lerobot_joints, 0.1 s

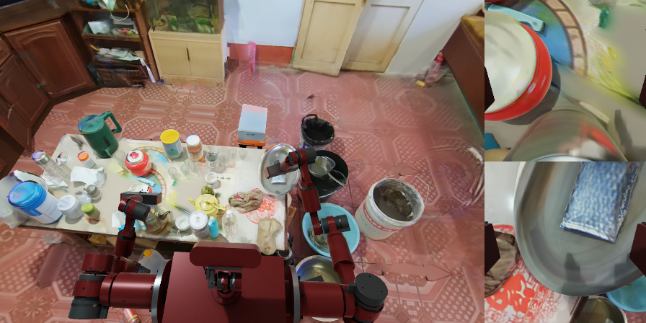R joints 154 -88 -109 -64 23 106 -1, 621 -198 131, 29 12 -95, 36 -93 -1, 84. L joints -99 -86 112 -139 6 114 -19, 471 420 135, 56 0 -83, -1 -100 -1, 92. Camera -117 -32 1351, 55 1 -83, 4 -100 2
{"right_j1.pos": 154.2, "right_j2.pos": -87.8, "right_j3.pos": -108.8, "right_j4.pos": -63.9, "right_j5.pos": 23.0, "right_j6.pos": 106.4, "right_j7.pos": -1.3, "right_grip.pos": 91, "left_j1.pos": -98.6, "left_j2.pos": -85.5, "left_j3.pos": 112.3, "left_j4.pos": -139.1, "left_j5.pos": 6.2, "left_j6.pos": 113.6, "left_j7.pos": -18.9, "left_grip.pos": 100}

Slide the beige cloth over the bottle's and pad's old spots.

{"right_j1.pos": 150.7, "right_j2.pos": -85.9, "right_j3.pos": -110.1, "right_j4.pos": -73.2, "right_j5.pos": 30.2, "right_j6.pos": 110.8, "right_j7.pos": -7.1, "right_grip.pos": 91, "left_j1.pos": -98.3, "left_j2.pos": -85.8, "left_j3.pos": 112.8, "left_j4.pos": -139.3, "left_j5.pos": 6.8, "left_j6.pos": 113.7, "left_j7.pos": -19.1, "left_grip.pos": 100}
